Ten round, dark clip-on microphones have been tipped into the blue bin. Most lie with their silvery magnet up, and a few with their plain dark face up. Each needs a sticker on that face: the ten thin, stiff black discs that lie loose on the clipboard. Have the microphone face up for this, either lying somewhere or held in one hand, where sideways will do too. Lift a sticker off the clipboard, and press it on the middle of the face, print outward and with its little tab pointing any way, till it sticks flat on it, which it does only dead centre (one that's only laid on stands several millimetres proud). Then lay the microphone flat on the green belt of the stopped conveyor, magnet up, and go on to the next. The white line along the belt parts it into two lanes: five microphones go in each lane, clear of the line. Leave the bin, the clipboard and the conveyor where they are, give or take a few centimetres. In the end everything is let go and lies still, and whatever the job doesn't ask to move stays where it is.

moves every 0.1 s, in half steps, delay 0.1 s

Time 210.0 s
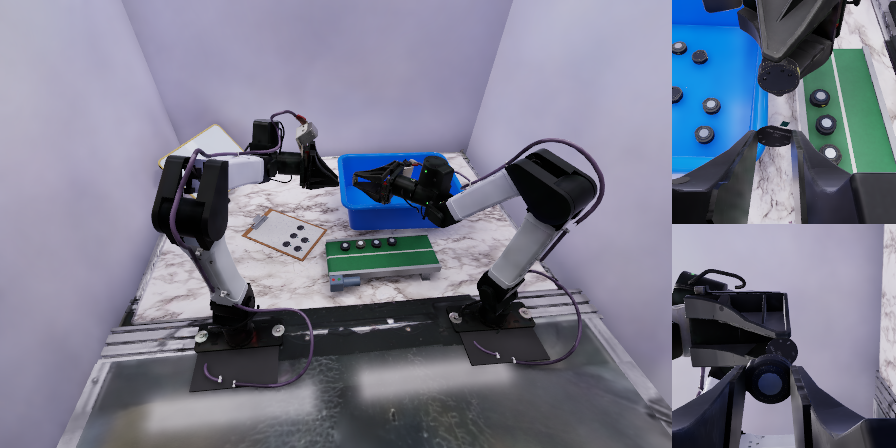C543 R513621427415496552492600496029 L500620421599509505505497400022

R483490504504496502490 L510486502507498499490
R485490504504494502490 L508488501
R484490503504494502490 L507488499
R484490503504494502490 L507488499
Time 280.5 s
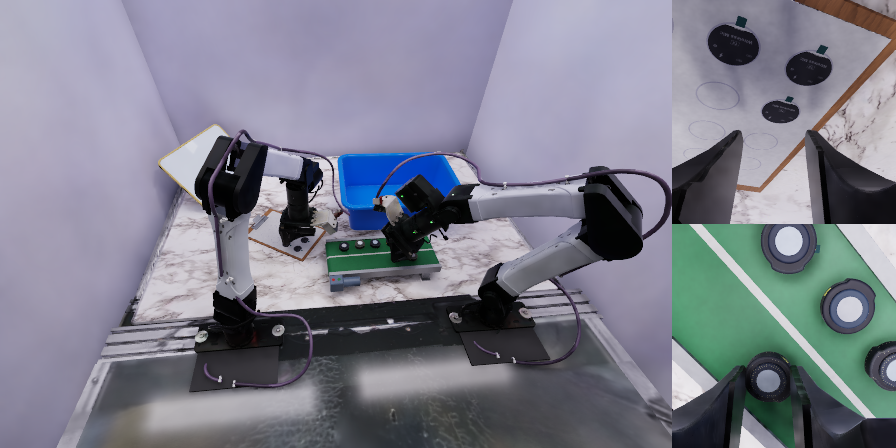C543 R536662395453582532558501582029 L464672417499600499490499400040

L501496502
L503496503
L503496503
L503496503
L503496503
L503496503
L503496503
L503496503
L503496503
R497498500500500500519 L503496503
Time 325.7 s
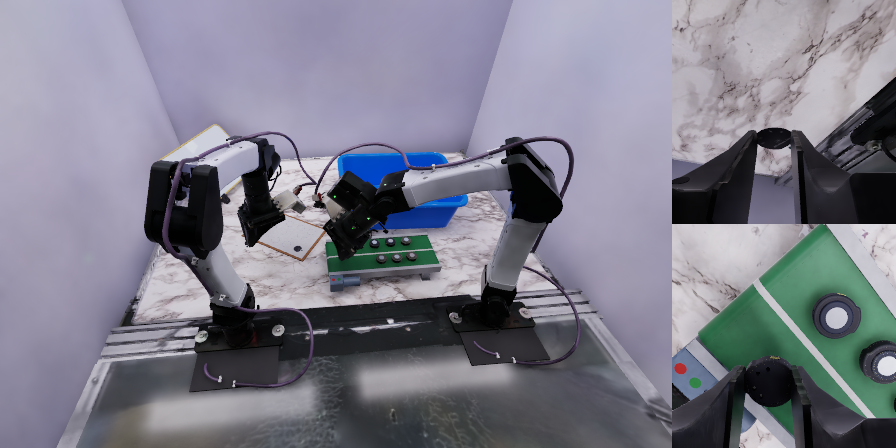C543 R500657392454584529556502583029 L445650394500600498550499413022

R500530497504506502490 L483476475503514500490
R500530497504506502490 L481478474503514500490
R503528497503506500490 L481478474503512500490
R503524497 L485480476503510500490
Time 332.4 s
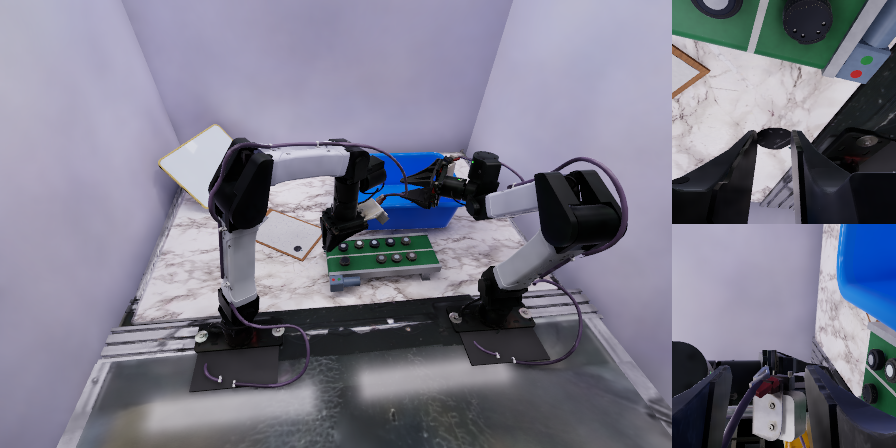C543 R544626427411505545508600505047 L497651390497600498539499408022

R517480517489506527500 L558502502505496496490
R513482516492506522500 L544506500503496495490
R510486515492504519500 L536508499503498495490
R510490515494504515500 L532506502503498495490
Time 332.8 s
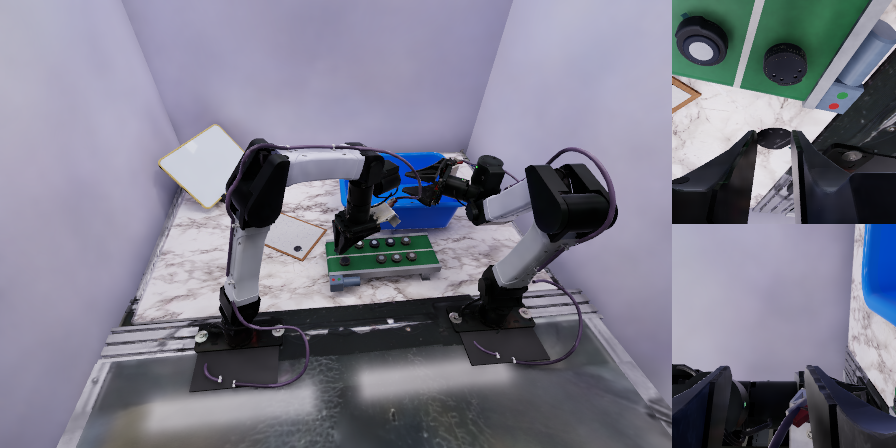C543 R546623429412497548496600500047 L503654390497600498541499409022

R503496513493504511500 L528508503503498495490
R496500511493504508500 L523508502503500495490
R489502509494504505500 L521508504505500493490
R488502510495506504500 L517512502505500496490
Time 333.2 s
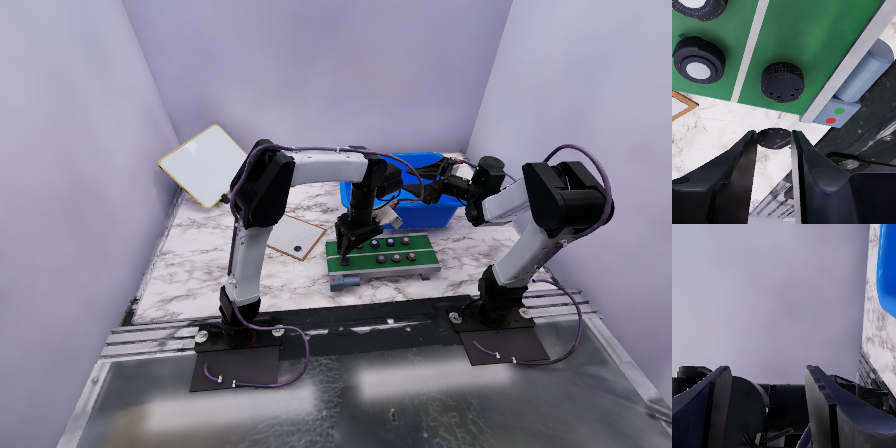C543 R546622429413494548493600499047 L505656391498600498541500409022

R488504510495504504500 L512512498
R493504511495504504500 L510510497
R499506511495504504500 L509506495
R499506511495504504500 L509502495
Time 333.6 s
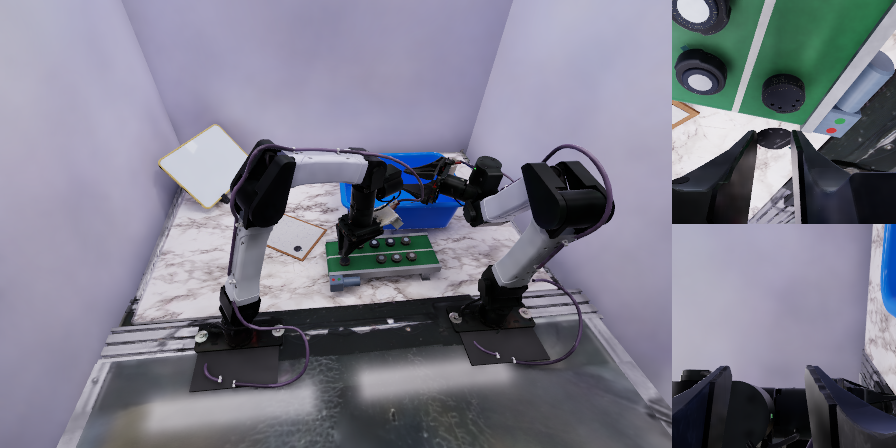C543 R545622429413494548492600498047 L506657391498600499542500409022

R499506511497504503500 L509502495
R499506511497504503500 L509502495
R499508508 L507502497
R499504506 L504502499
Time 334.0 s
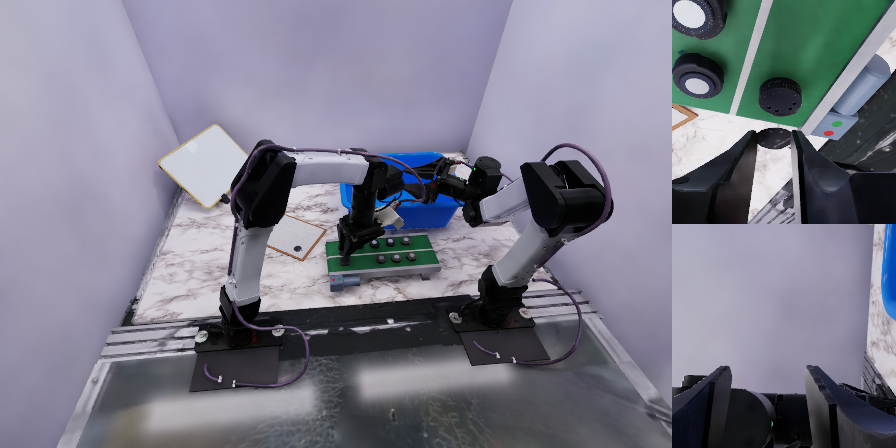C543 R545622430413494549491600498047 L506657390499600499541500409022

L503500500
hold
hold
hold
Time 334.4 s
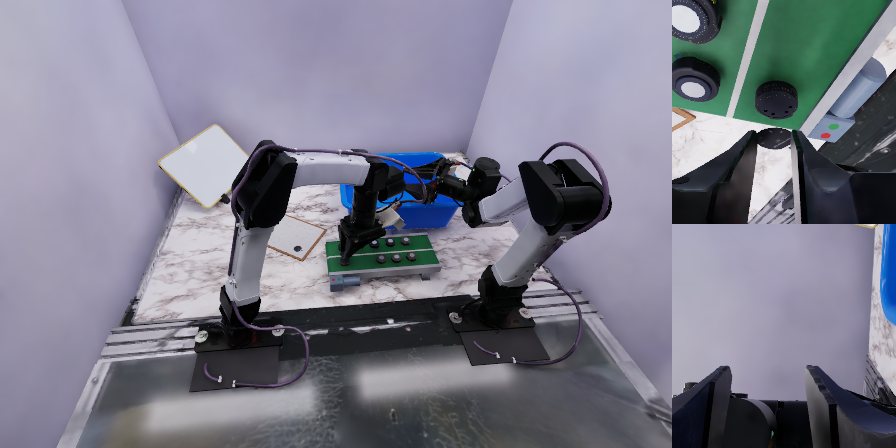C543 R545622431414493550491600497047 L507658390499600499541500409022

hold
L501502502
L503506500
L504510502
L506512501
L503510500
L500508500
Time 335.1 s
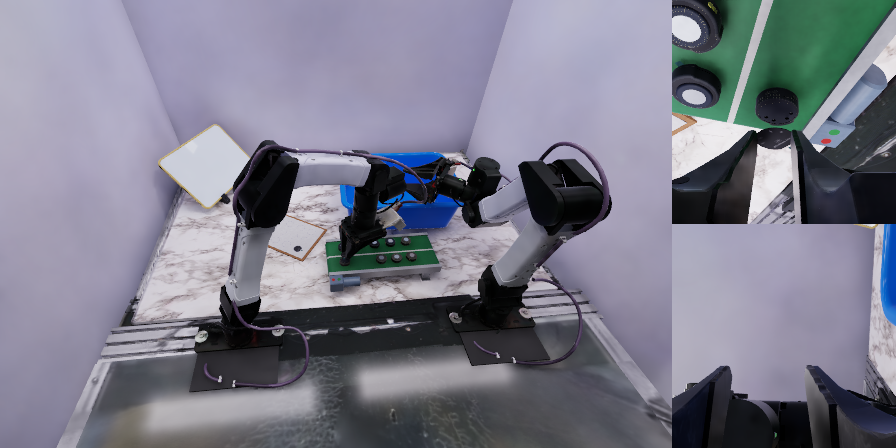C543 R545622431414493550491600497047 L508659390499600500541500409022

L499506498
L499504498
L496504498
L496504498
L496502498
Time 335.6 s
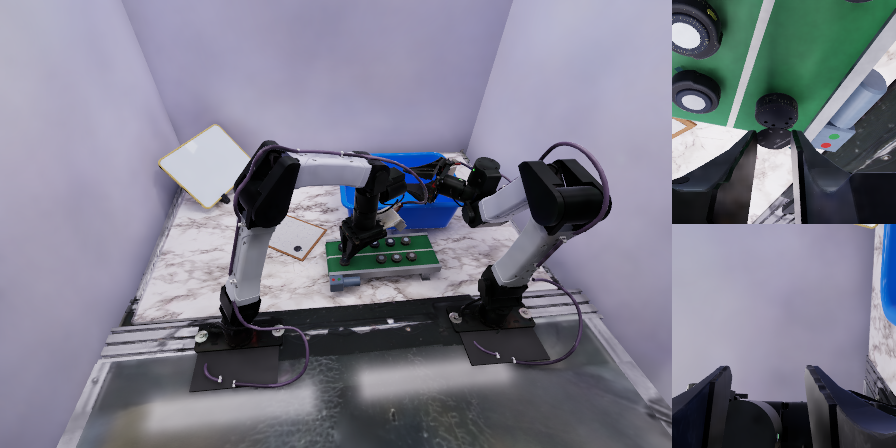C543 R545622431414493550491600497047 L508659391499600500541500409022

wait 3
L500502500
L500504500
L501508502
L501510502
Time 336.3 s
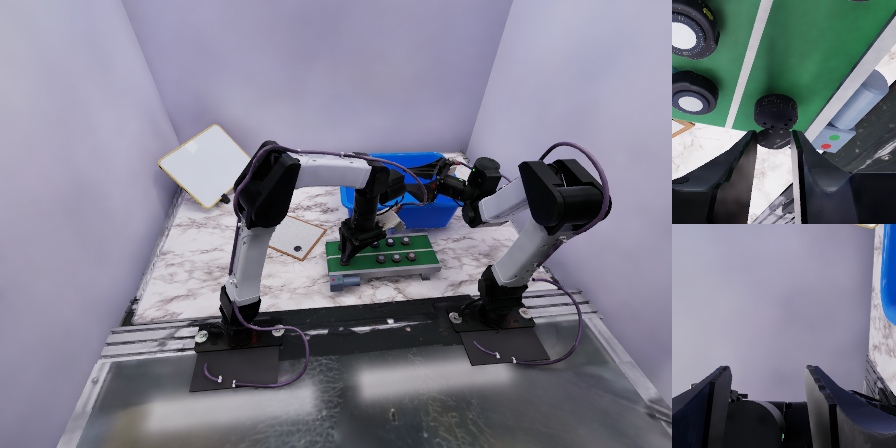C543 R545622431414493550491600497047 L507660390499600500541500409022

L501512502
L501514502
L501516502
L501516502
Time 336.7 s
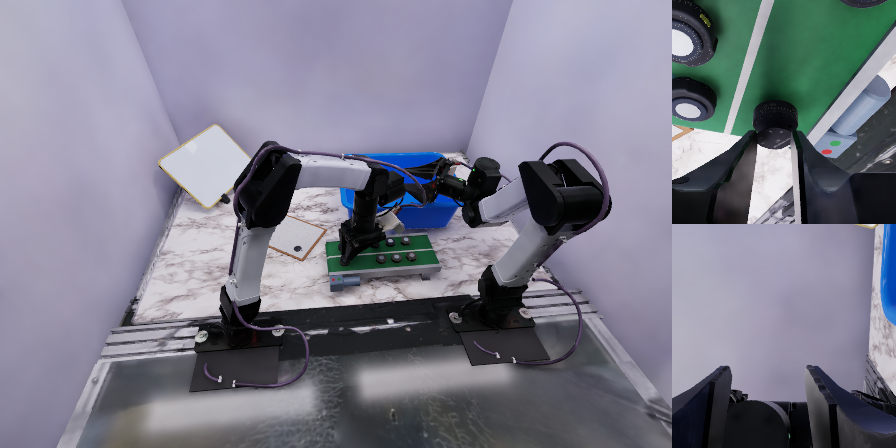C543 R545622431414493550491600497047 L507661390499600500541500409022

L501516502
L501516502
L504514502
L504514502
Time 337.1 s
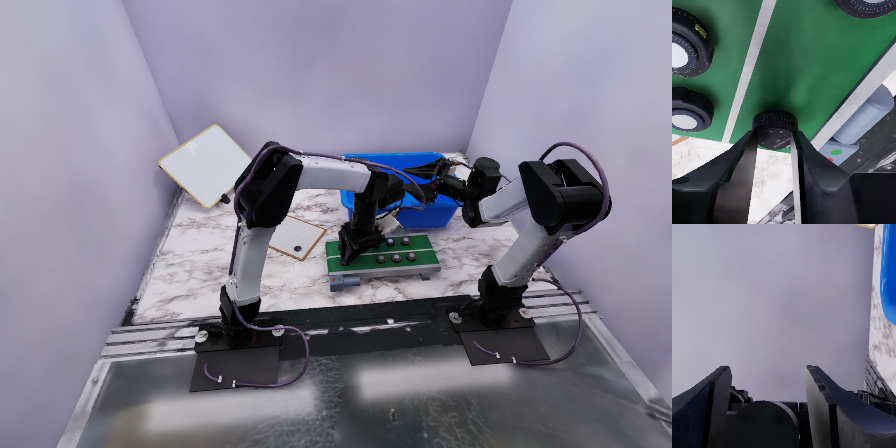C543 R545622431414493550491600497047 L507663390499600500541500409022

L503512503
L503510503
L504510502
L504510502
L504510502
L503510503
L503510503
L504510502
L504510502
L503510503
L504510502
L504510502
L504510502
L503506503499500498520
L504502502499500498520
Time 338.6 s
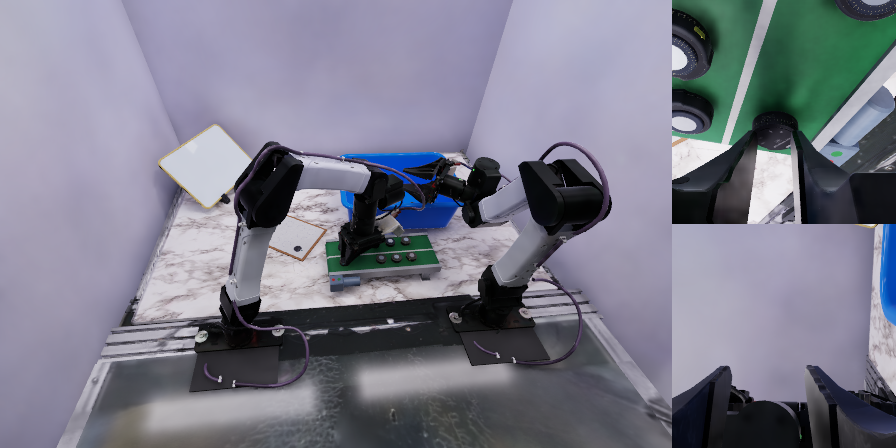C543 R545622431414493550491600497047 L507663390499600500541500409023

L503502500499500498518
L500496500
L495492497499484498500
L492494496499468498500
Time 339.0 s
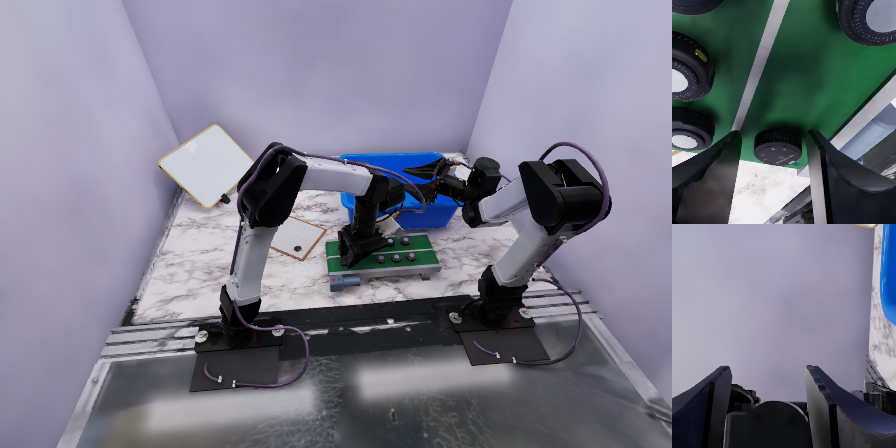C543 R545622431414493550491600497047 L508666391498600500542501409041

L489496496499470498500
L492496496499478498500
L493496498499486498500
L495496497499492498500
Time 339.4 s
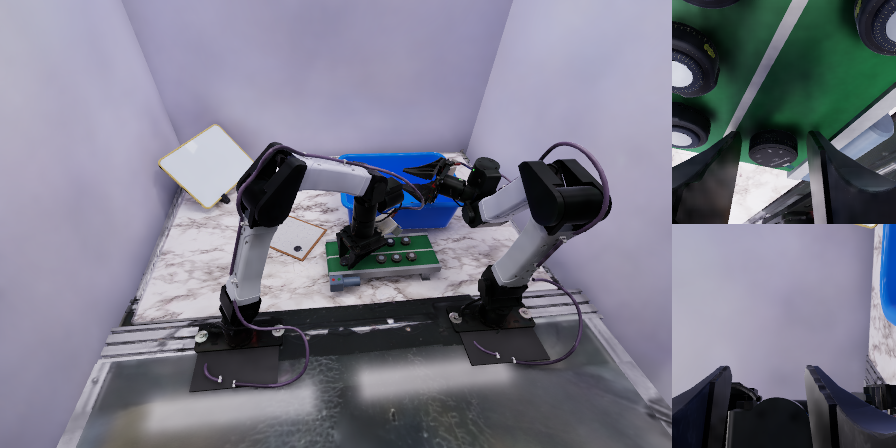C543 R545622431414493550491600497047 L508666390498600500550501414041

L495496497499494498500
L496496498
L494496499499496498473
L494496499499496498473
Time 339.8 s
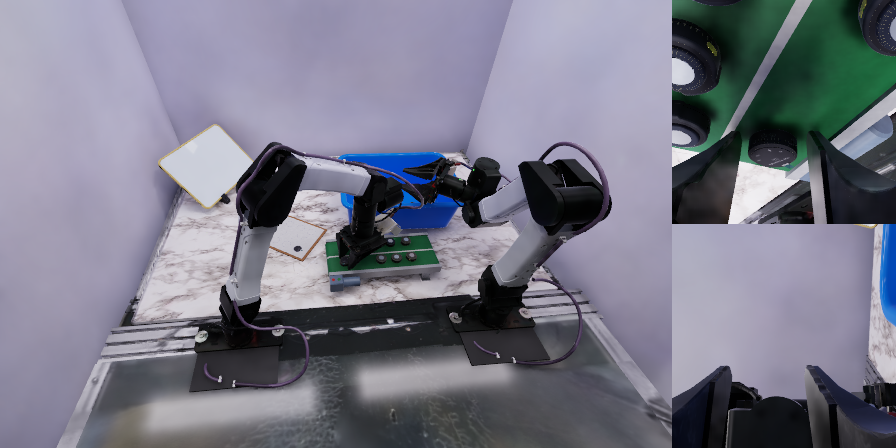C543 R545622431414493550491600497047 L508666390499600499552500414035

L493496501500496500480
L493492503503496500489
L493494503501496502489
L494494502501498502489
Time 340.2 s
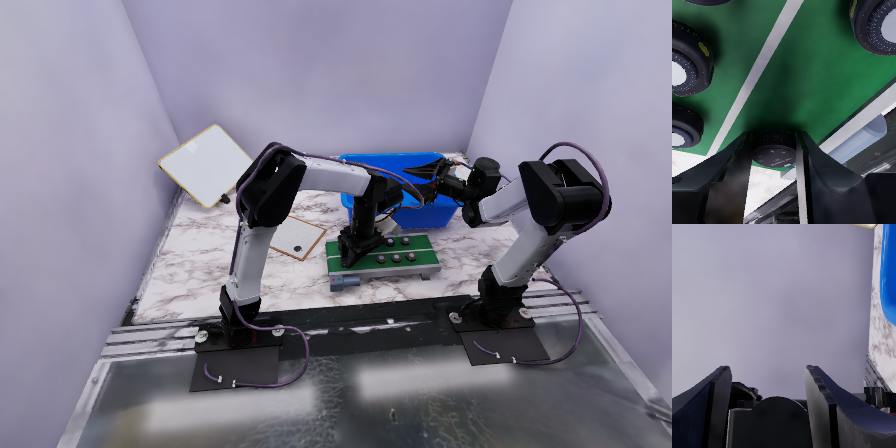C543 R545622431414493550491600497047 L508666390499600499552500415027

L494478502
L494462502
L494432505503498497490
L493402508503500495490
L495398509504500492490
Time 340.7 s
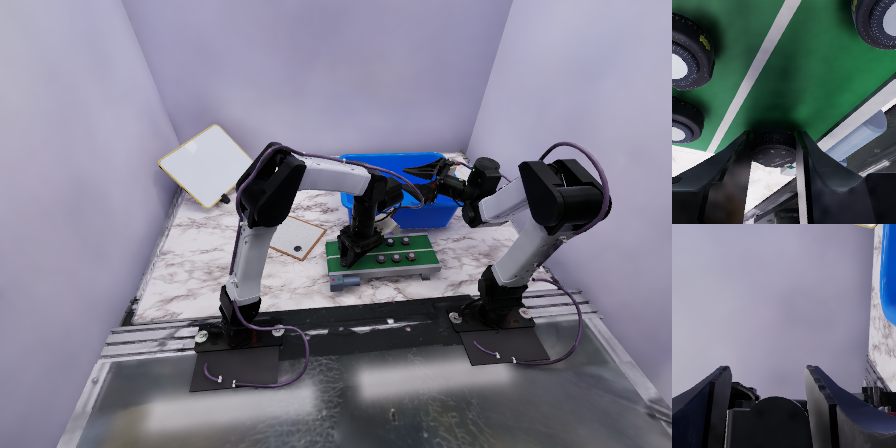C543 R545622431414493550491600497047 L508665390499600499552500415027

L494390518510504477490
L486388521512510464490
L485388530516514453490
L490394532517518445490
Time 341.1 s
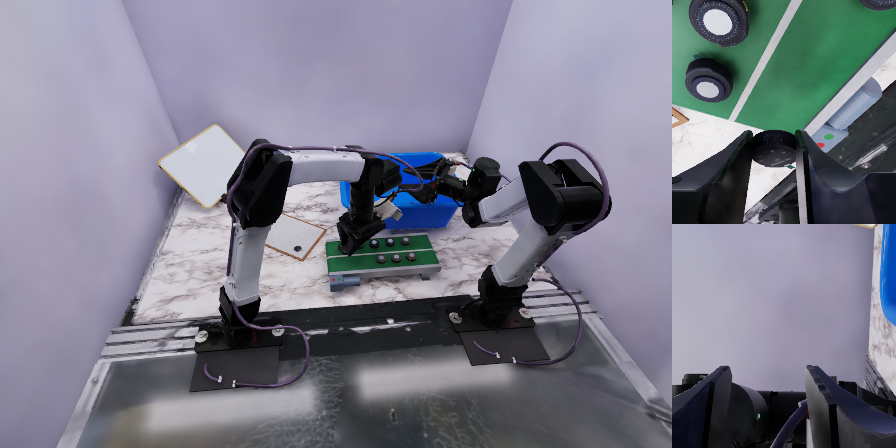C543 R545622431414493550491600497047 L508655393507600503552499415027

L497412531517522445490
L505426532516526443490
L511432532517526442490
L515430534521528440490
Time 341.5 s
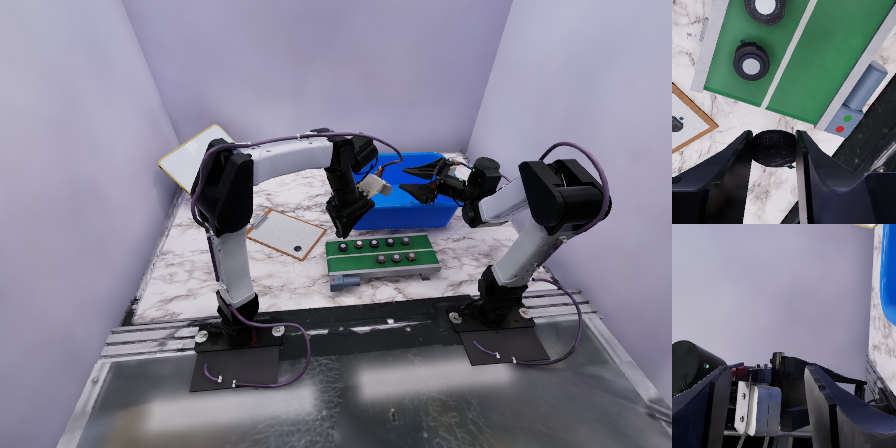C543 R545622431414493550491600497047 L504645399532594509547493412027

L518426535524528437490
L521420535526528433490
L522420536527528432490
L523418535527528432490
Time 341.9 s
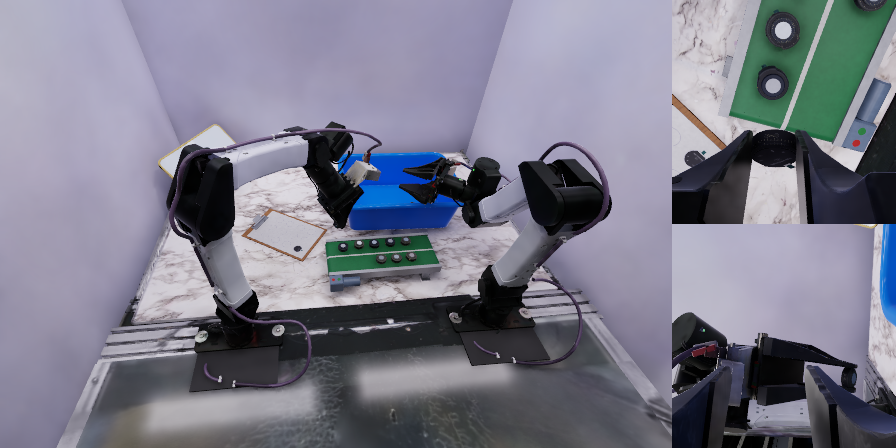C543 R545622431414493550491600497047 L503641404552585512540489409027

R492500499 L523416535528530433490
R483500498 L525412534530530432490
R472498497 L524410532533530432490
R467496501 L524408530533530432490
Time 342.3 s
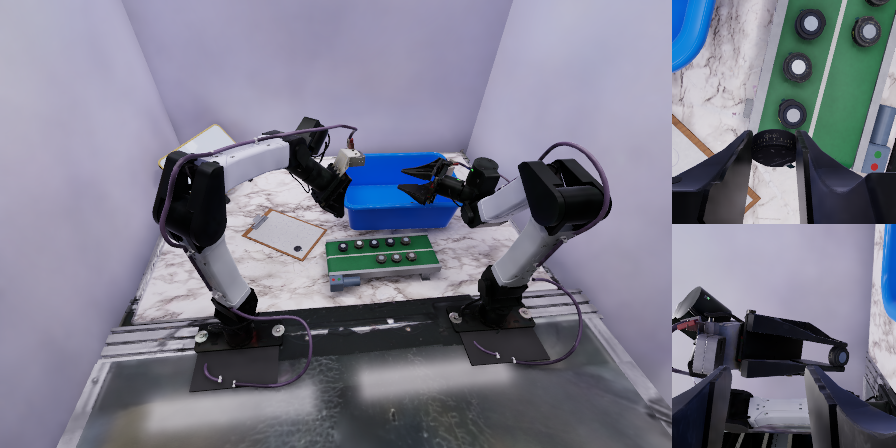C543 R542622429413493548491600497047 L503636411574565514530486406027

R464496506 L523404528534530431490
R464494509500508500500 L523400528536532430490
R464492513500508500500 L524400527536530433490
R466490515500508500500 L526400523535530435490
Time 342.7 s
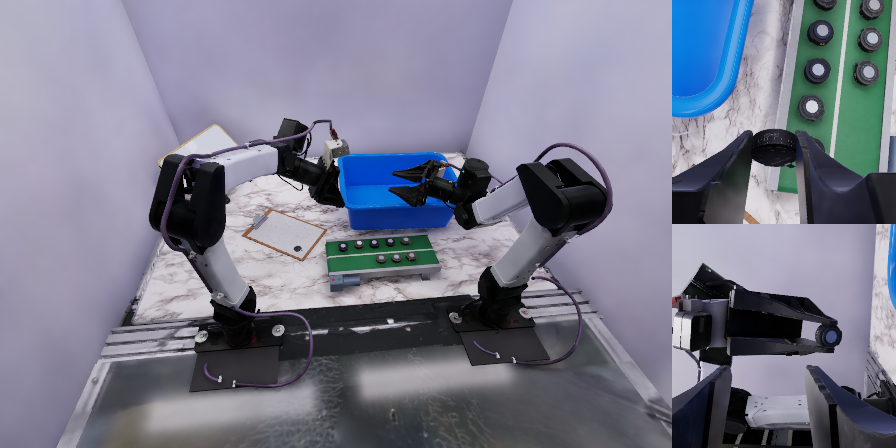C543 R536623427412494547491600496047 L504632416588545514522487403027

R465486518501508502500 L529406517532528444490
R464482519504508502500 L528418516528524452490
R465478521504508502500 L534432511523520461490
R469482522504510502500 L536444507519516472490
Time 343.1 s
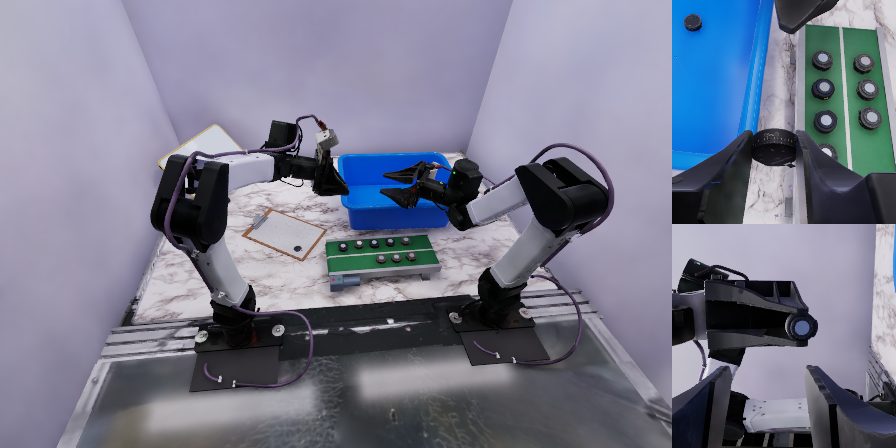C543 R530623426412495547492600495047 L507625420597522510512494401027

R476486525503510500500 L537450504516514479490
R483490524503508500500 L531452500515512483490
R486492524500508500500 L529460495513510487490
R488492523501506502500 L525466495510508490490
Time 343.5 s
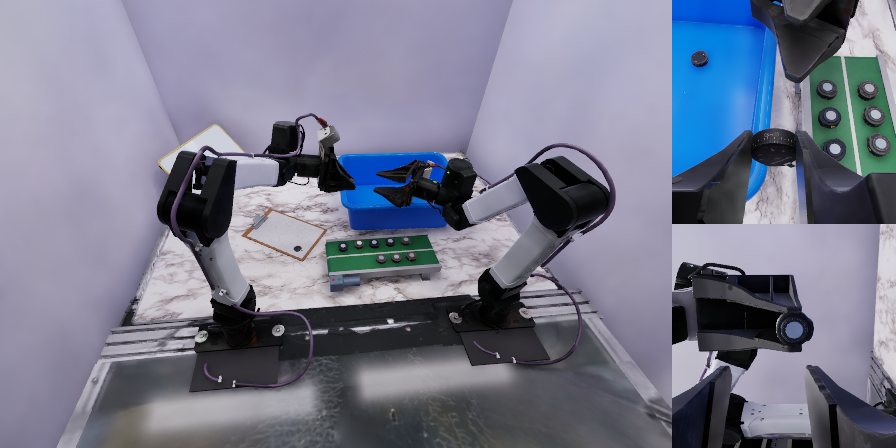C543 R527622426412494548492600496047 L511623422599513509509497400027

R486492521 L523470494508508494490
R485492520 L525476495506506495490
R487488519 L523478497507504497490
R489488519 L517472499507504497490
